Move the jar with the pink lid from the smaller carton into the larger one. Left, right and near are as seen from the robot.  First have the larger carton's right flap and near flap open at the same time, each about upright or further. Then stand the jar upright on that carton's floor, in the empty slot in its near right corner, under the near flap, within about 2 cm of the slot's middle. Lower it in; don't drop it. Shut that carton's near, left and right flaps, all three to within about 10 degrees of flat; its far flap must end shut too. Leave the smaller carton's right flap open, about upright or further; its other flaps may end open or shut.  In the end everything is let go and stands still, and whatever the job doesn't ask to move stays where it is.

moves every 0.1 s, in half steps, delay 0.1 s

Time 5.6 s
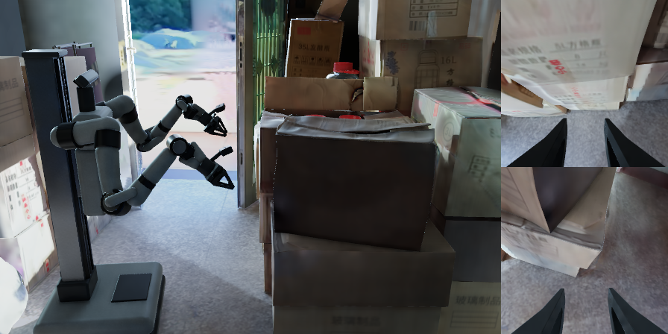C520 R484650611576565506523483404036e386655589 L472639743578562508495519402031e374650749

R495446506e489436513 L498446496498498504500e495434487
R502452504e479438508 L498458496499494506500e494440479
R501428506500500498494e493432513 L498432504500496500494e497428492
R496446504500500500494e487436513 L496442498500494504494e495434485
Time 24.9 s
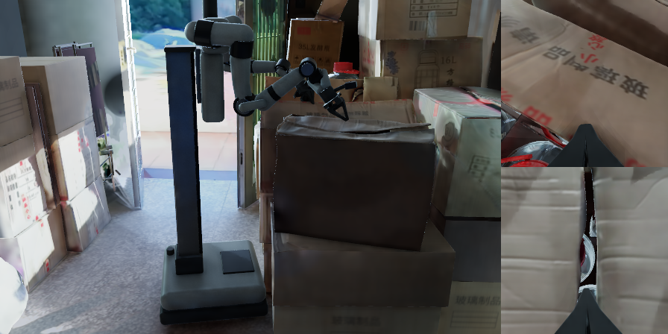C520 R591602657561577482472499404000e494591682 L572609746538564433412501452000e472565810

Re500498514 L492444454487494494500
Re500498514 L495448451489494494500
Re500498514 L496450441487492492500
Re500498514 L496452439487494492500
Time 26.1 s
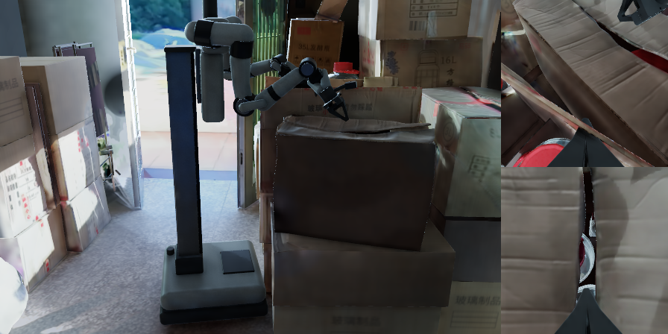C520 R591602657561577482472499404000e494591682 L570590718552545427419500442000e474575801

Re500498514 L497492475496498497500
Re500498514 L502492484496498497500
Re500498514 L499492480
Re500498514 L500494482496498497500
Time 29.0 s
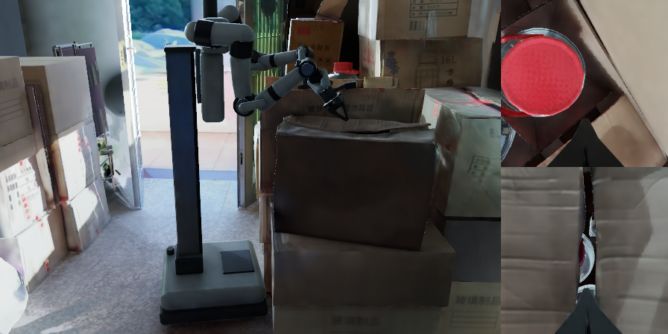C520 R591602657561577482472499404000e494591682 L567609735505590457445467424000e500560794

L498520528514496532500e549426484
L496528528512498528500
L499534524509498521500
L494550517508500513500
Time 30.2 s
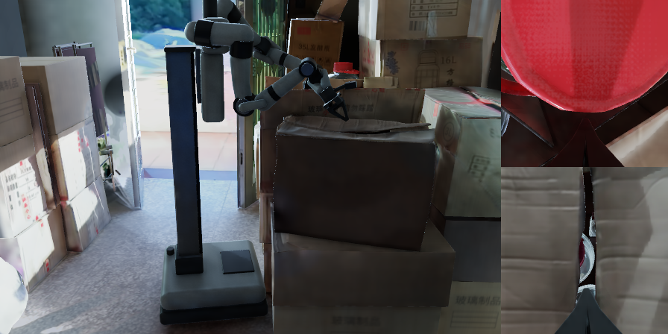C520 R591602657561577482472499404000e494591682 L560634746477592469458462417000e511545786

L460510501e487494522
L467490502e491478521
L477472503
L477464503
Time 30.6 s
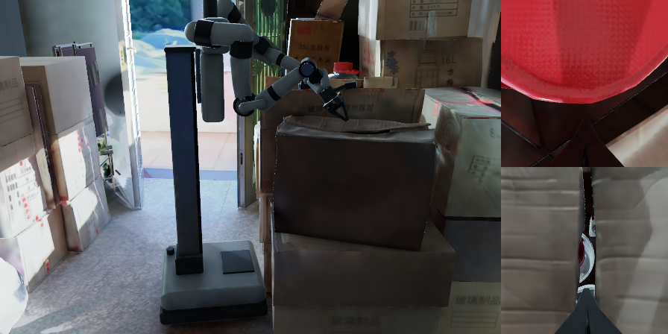C520 R591602657561577482472499404000e494591682 L556634746478592468457462418000e509545790

L475462503501502508500
L471450504498498500500
L467440502495498491500e469454554
L463434503492496485500e457438563
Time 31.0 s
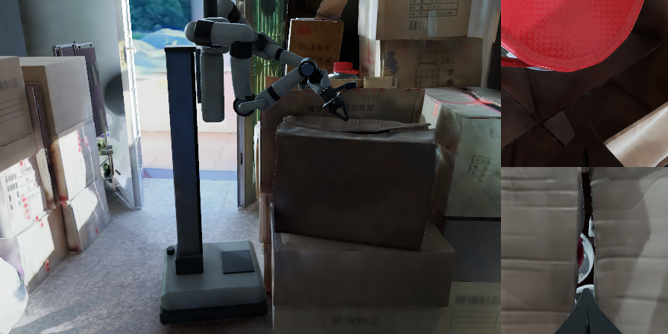C520 R591602656561577481472499404000e494591682 L555624745482593468457464418000e507540795

L459434505494498483500
L449436505492496481500
L445440507492496481500
L436446508492496481500e429426549
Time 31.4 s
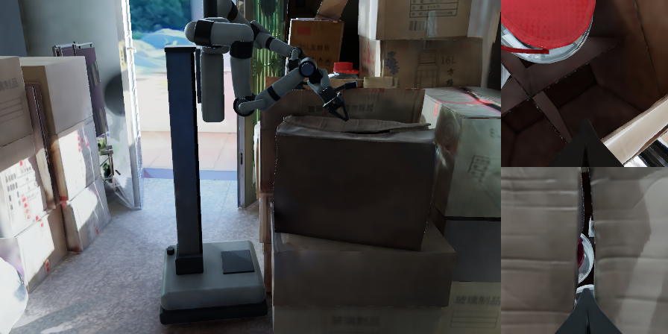C520 R591602656561577481472499404000e494591682 L551610745500593462453467418000e496528807

L430452509494496481500e426424539
L430452511494498483500
L432456513494498483500
L479448521491498479500
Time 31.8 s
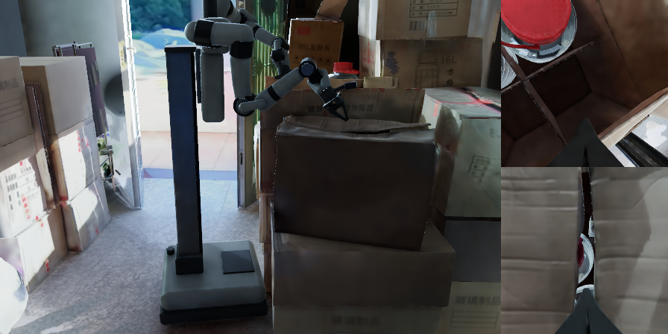C520 R591602656561577481472499404000e494591682 L541598745517589457450470419000e482515815

L524432529487500474500
L568426533486498466500
L583420527487500462500
L574444520490500466500
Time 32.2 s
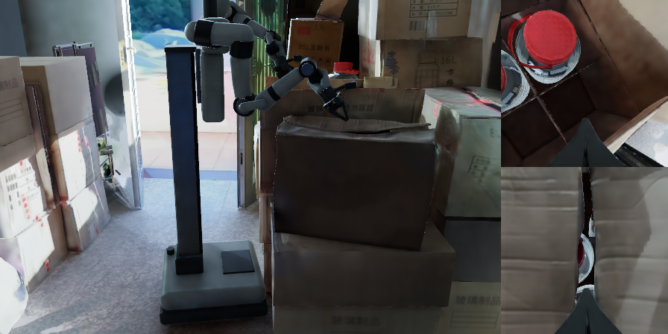C520 R591602656561577481472499404000e494591682 L546586750533580450446472420000e471507818

L570460518496500467500
L554476515499500474500
L553478513497500475500
L561476514496500471500
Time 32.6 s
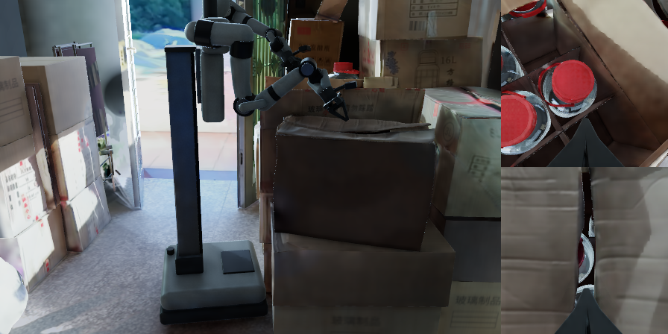C520 R591602656561577481472499404000e494591682 L559578753549569447442481421000e470507818

L555478513495498475500
L551480509495500477500
L552478505495502475500
L554478507497500475500
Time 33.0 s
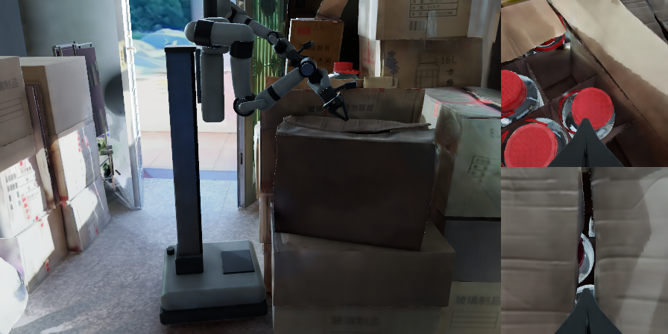C520 R591602656561577481472499404000e494591682 L570574757561558446441489420000e471509819

L528490500498500486500
L522490499500502488500
L526488503500502488500
L530486504500500488500
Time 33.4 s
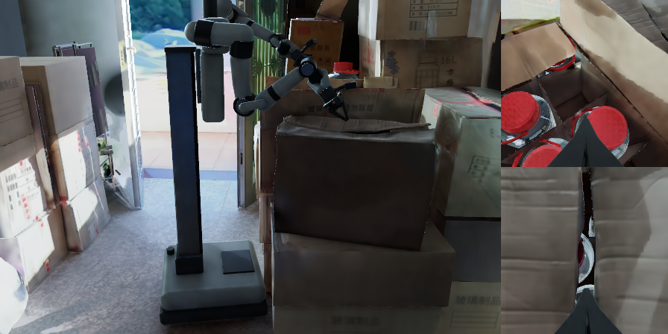C520 R591602656561577481472499404000e494591682 L577571758568550446440494420000e473511819

L522490499499500490500
L517492496499502492500
L516492500499502492500
L516492502499502492500
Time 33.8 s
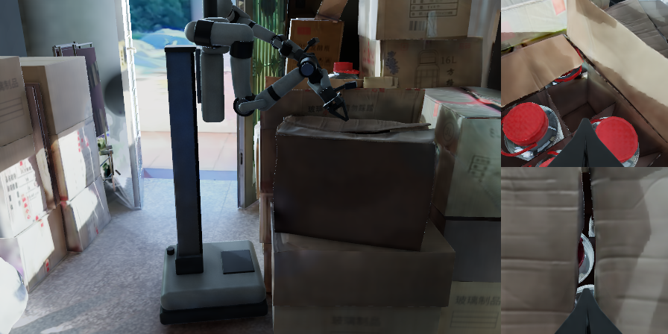C520 R591602656561577481472499404000e494591682 L581570759571546446441497419000e474513819

L514492498499502492500
L514492498499502492500
L511494495
L504496497
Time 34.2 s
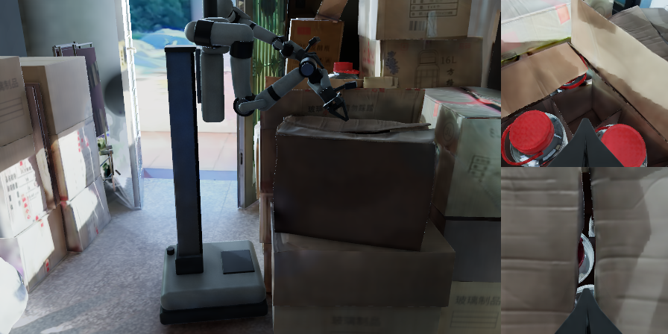C520 R591602656561577481472499404000e494591682 L583568760573542446441499419000e475514819

L501498494
L501498496
L501498496
L501496494
L501496496
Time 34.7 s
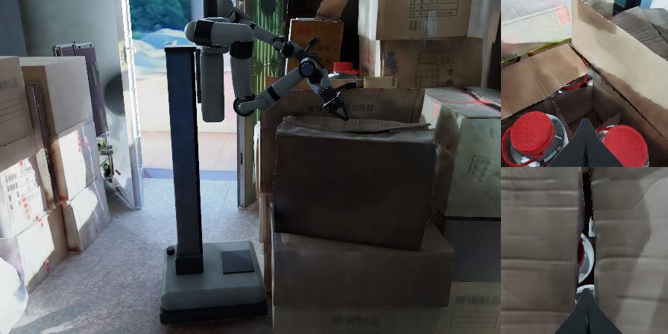C520 R591602656561577481472499404000e494591682 L584569760573541446441500420000e475514819

L501496496
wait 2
R502508498
R506520499502500502500
R506526499
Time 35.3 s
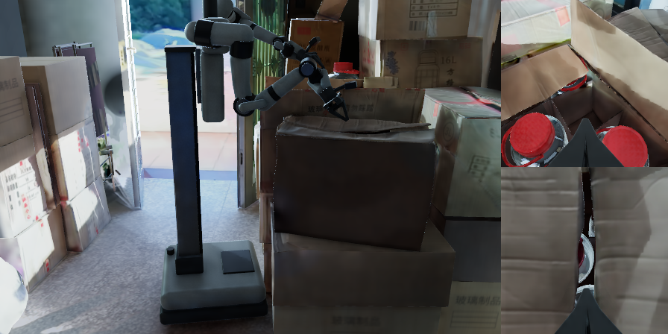C520 R591603656561577482472499404000e494591682 L584568760573541446440500420000e475515819

R506528501
R504520499
R500522498e496498516
R498520498e496498518
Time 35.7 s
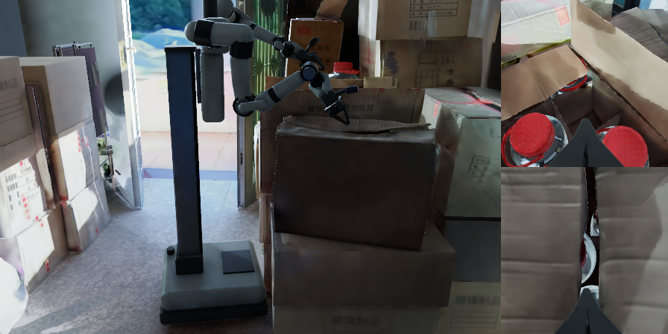C520 R593607656560578482472499404000e494592682 L584568760573541446440500420000e475515819

R499518504
R499518504
R498520500
R498522500
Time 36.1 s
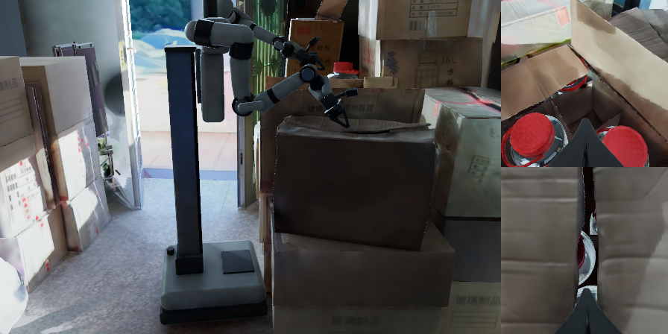C520 R592609656561577482472500404000e493592684 L584568760573541446440500420000e475515819

R498522502
R498518502
R497514504
R497514504
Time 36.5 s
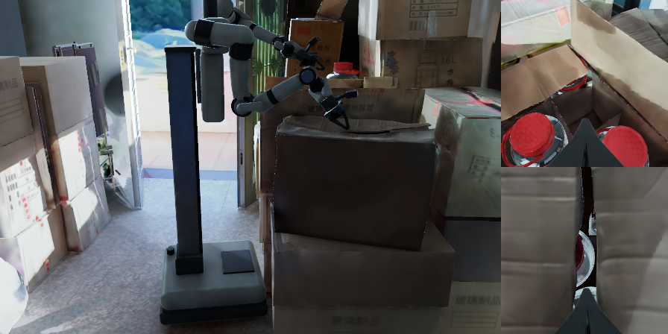C520 R593610656561577481471499404000e492592684 L584568760573541446440500420000e475515819

R497514504
R497514504
R497512504
R497512504
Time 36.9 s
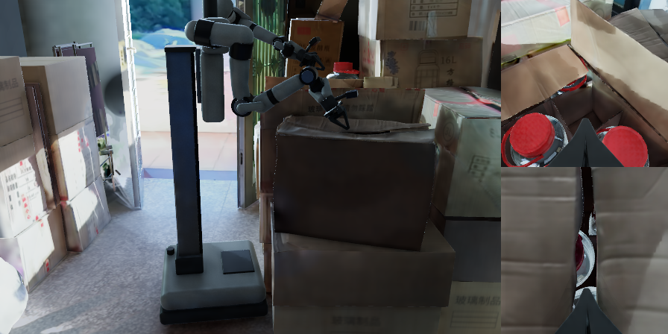C520 R593610656561577481471499404000e492592684 L584568760573541446440500420000e475515819

R497512504
R497512504
R497512504
R497512504
R497512504
R497512504
R497512504501500504514
R497512504501500504508
R498512502501500504508
R498512502502500502508
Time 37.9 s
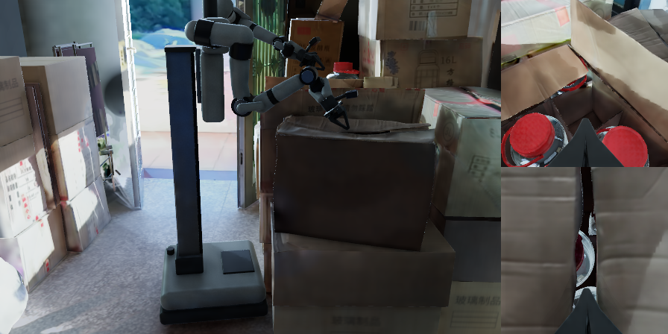C520 R593610656561577481471499404000e492592685 L584568760573541445440500420000e475515819

R498512502502500502508
R497508504502498502509
R497502504502498502509
R498492502500500502510
R500482502500500500510
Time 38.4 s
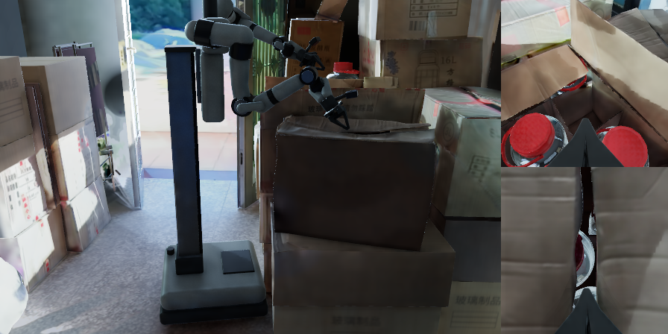C520 R593610656561577481471499404000e492592685 L584568760573541445440500420000e475515819

R498472502500500500511
R498468502500498500511
R498468502498498498517
R500472502499498496516
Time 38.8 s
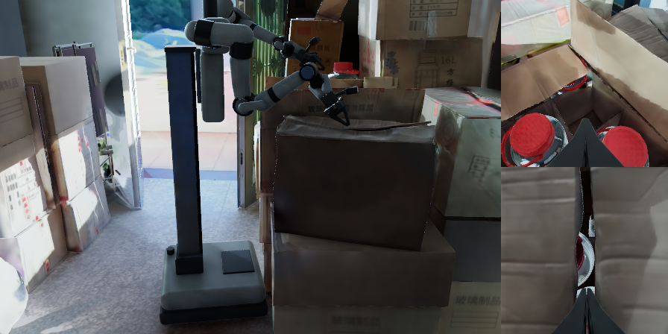C520 R593606656561577481471500404001e494592684 L584568760573541445440500420000e475515819

R500474502499500496520
R500476502498500498518
R500476502499500496524
R500478502499498496520
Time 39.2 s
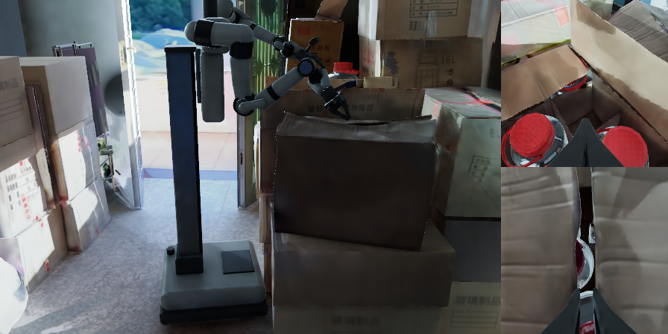C520 R593600656564574480471500404012e494591684 L584568760573541445440500420000e475515819

R500482502497498496526
R499486504497498496521
R497486504497498494528
R497492504499498496522
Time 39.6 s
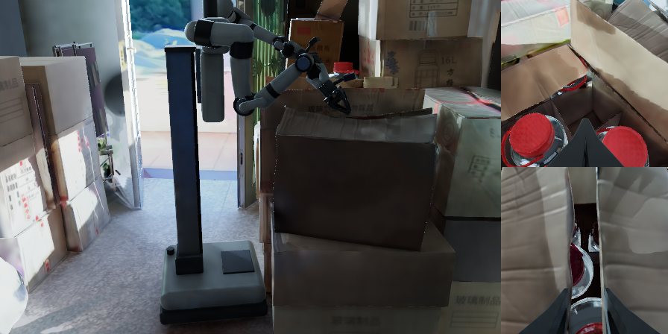C520 R593594656569570479471500404033e494591684 L584568760573541445440500420000e475515819

R497504504500498498515e491502509
R496516503499498504508e493500509
R496520503501500504507
R496520503501500504507
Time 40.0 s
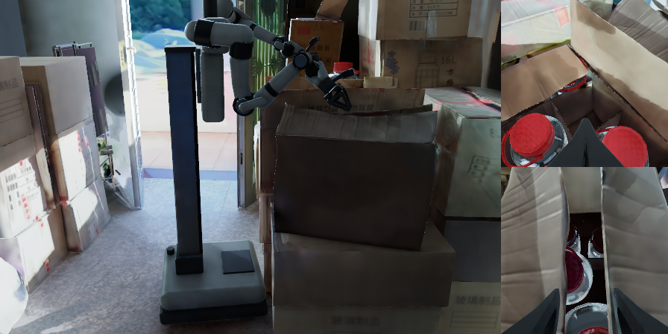C520 R593591656571567478471499404045e493591685 L584568760573541445440500420000e475515819

R495520505501498504506
R495520505501498504506
R496520503501498504506
R496520503501498506506
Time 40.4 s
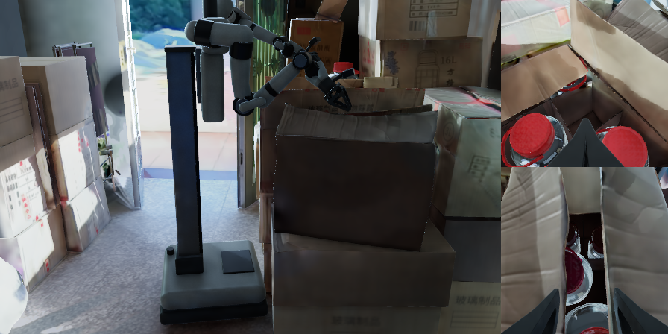C520 R593591655571567478471499404045e493591685 L584568760573541445440500420000e475515819

R496520503501498506506
R497520504501498504506
R497518504501498504506
R497520504501498504506
R497520504501498504506
R504520503495496507486
R510518499489492511486
R518512498485490510469
R525490497483490504480
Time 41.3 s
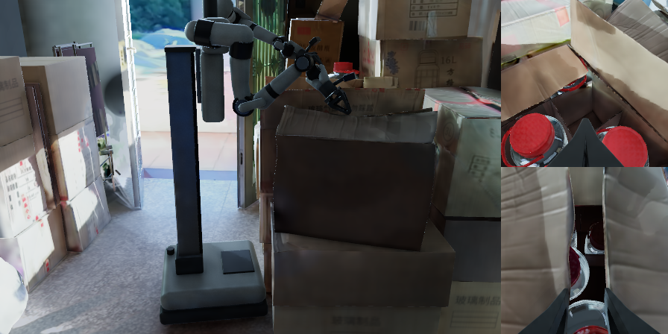C520 R593595655568569477474494404026e493592683 L584568760573541445440500420000e475515819

R523494491477488505479
R522502489475488507492
R520516485468486510500
R520520485466484510500
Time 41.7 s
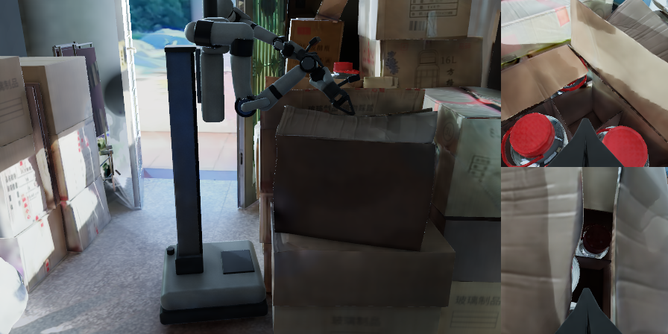C520 R597597655566570473482479404000e495591675 L584568760573541446440500420000e475515819

R515512480473488506500
R510502473479492503500
R508486473488496500500
R504478472494498499500
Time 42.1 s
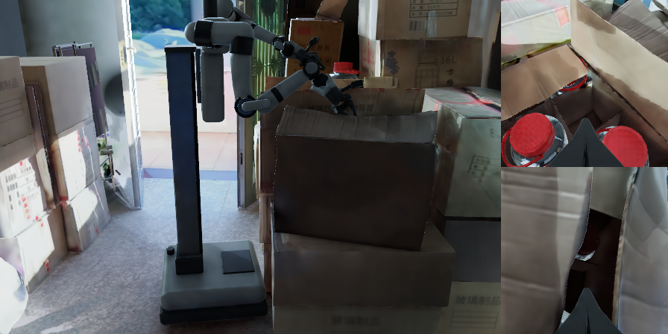C520 R599601652565569468492464407000e495590666 L584568760573541446440500420000e475515819

R500468470
R496462467
R496458469497502495500
R496456469497502495500
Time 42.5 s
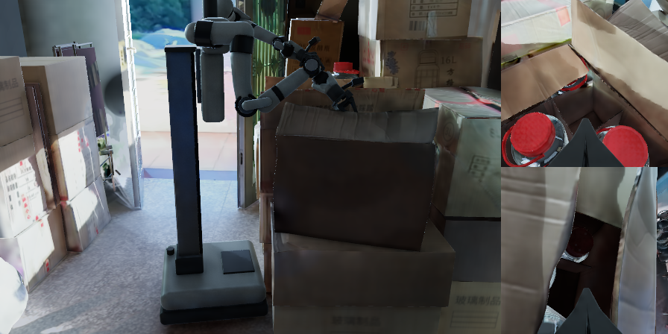C520 R599597649566568467493463407000e495589662 L584568760573541446440500420000e475515819

R494454467497500494500
R493448463497500492500
R490448454495500491500
R487456448495500491500
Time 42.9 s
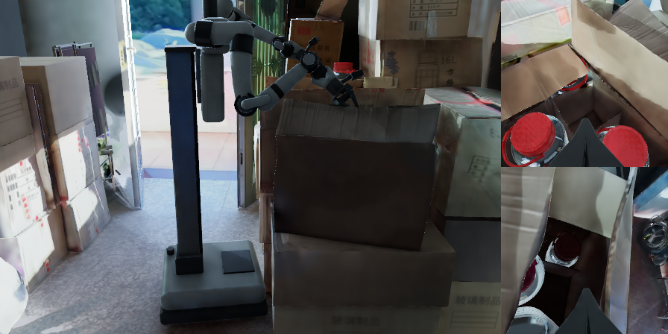C520 R598589643569565467491462408000e495587657 L584568760573541446440500420000e475515819

R482460437493502491500
R477468432493502491500
R484484457497500495500
R484494455499502494500
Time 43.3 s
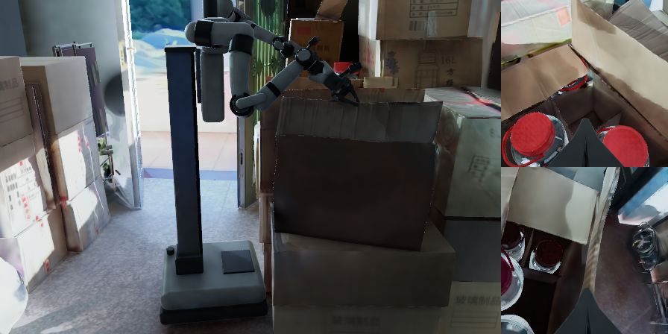C520 R595582631572559463487460409000e491587651 L584568760573541446440500420000e475515819

R483496447501502490500
R480498441501504492500
R481510447505504493500
R481514445507504491500
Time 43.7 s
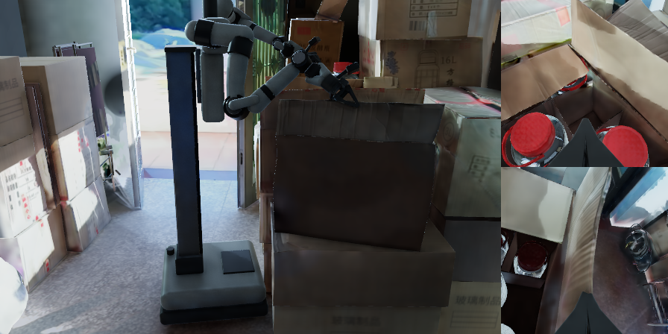C520 R592581621574555462483461410000e486588649 L584568760573541446440500420000e475515819

R476516436509508491500
R482530443511506493500
R483536445511506491500e476510515
R481538449509508493500
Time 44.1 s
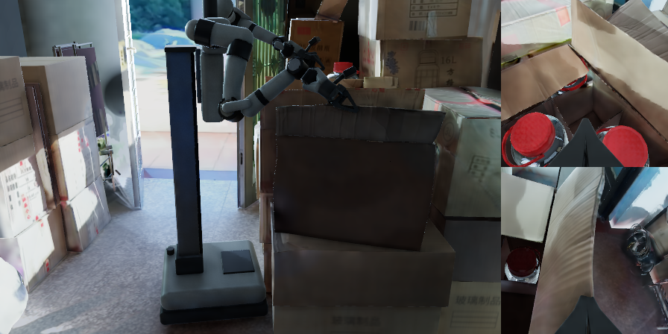C520 R589584609577552462477467408000e482591652 L584568760573541446440500420000e475515819

R485524464505506497500
R492520473505506495500
R493518475505504495500
R489524474505506497500
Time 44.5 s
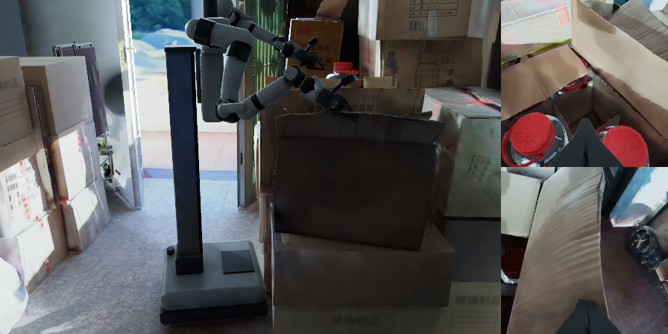C520 R587589603578551462473472408000e479592654 L584568760573541446440500420000e475515819

R489520476503504496500
R492516483503504496500
R492512483
R494510485502504498500
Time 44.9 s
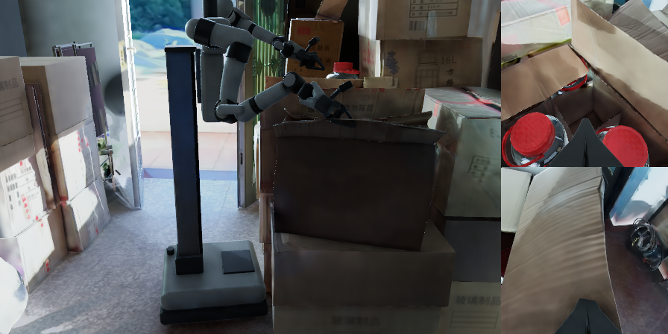C520 R585593600578550462471475408000e478593657 L584568760573541446440500420000e475515819

R494508483
R494510483503504496500
R494506485
R493504489
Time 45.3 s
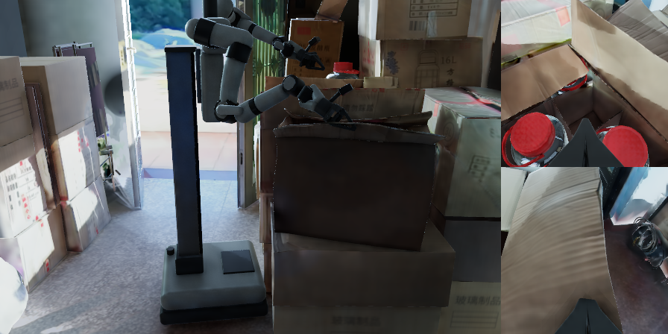C520 R585595598578549462470477408000e478593657 L584568760573541446440500420000e475515819

R495500493
R497498494
R497498494
R497498494
R497498494
R497498495
R499498496
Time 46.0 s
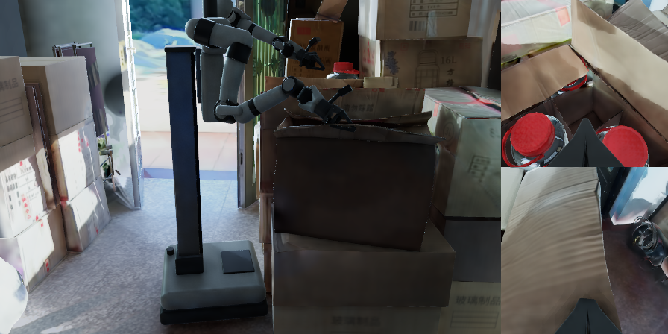C520 R585596597578549462469477408000e478594658 L584568760573541446440500420000e475515819

R498498498
hold
R500496498
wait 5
R504494531510492501500
R505490563520484503500
